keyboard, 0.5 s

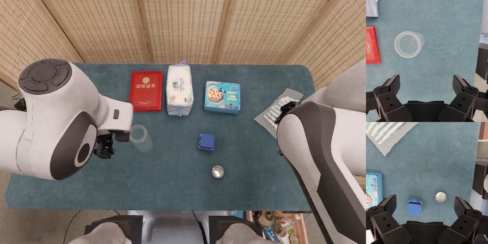R 291 541 165, -3 100 1, -5 1 -100, 85. L -194 563 169, -2 100 2, -3 2 -100, 78. Camera 856, 2 93 36, 100 -2 0

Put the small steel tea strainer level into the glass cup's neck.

R> d40 L> d50 f21 s10 x5
